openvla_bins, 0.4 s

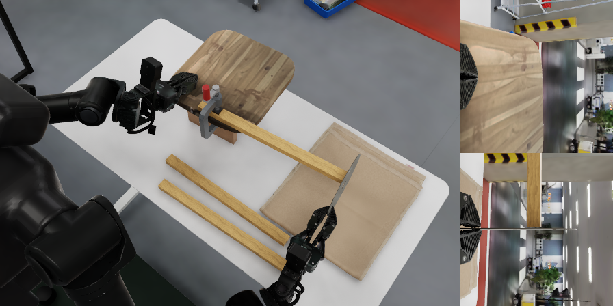R 256 147 1244, 54 -72 43, 84 45 -30, 2. L -103 -217 1404, 60 -44 67, 78 52 -35, 0. Camera 1270, -1 -54 -84

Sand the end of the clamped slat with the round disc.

127 118 113 128 128 128 0 128 128 128 128 128 128 0
